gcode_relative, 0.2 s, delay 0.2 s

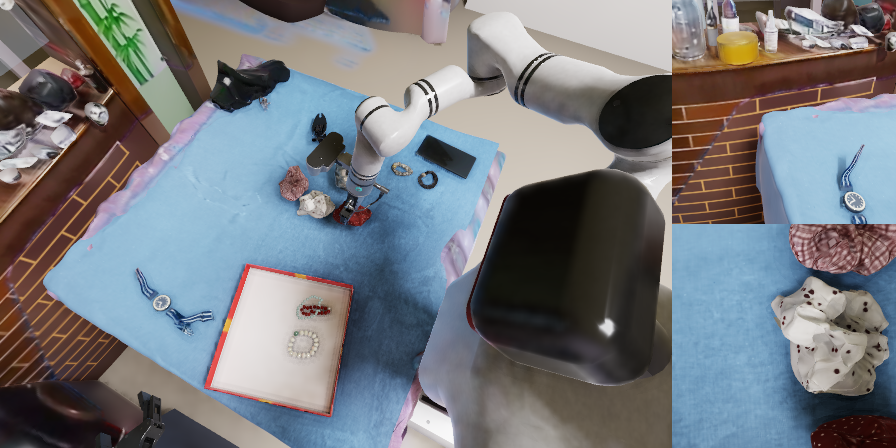R 315 -192 52, 8 6 -100, -10 -99 -7, 34. L 427 332 231, 79 -20 -57, -24 -97 1, 64. Camera 198 121 756, 18 -36 -92, -89 -46 0

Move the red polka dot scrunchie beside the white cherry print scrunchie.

T1 G91 G1 X0.2 Y-0.4 Z-0.2 A0.0 B0.0 C0.0 S52.4
